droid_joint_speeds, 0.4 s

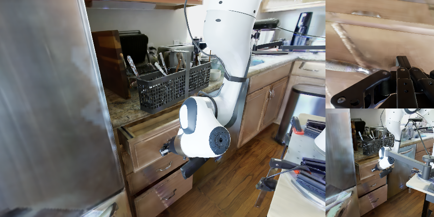R joints 36 46 1 -120 -114 132 154, 525 248 -141, 75 -26 -61, 23 96 -14, 0. Camera 151 669 319, 60 -66 -44, -75 -66 -4

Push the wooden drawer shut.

[-0.19, 0.27, 0.06, 0.29, -0.34, -0.27, 0.13, 1.00]
